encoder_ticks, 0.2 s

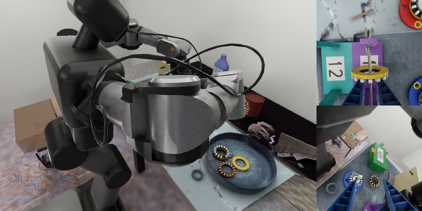R joints -46 -116 48 -119 7 -71 -56, 222 -163 253, -18 88 -45, 67 44 60, 45. L joints -99 28 -74 -77 -78 -68 -64, 376 -109 87, -3 -35 -94, -100 9 0, 20. Camera -111 -650 659, 42 67 -62, 84 -54 0
1528,731,2598,697,2122,1243,1416,45,925,2362,1206,1177,1162,1269,1325,20

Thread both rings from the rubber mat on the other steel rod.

1528,731,2598,697,2122,1243,1416,46,907,2384,1219,1163,1178,1250,1322,20
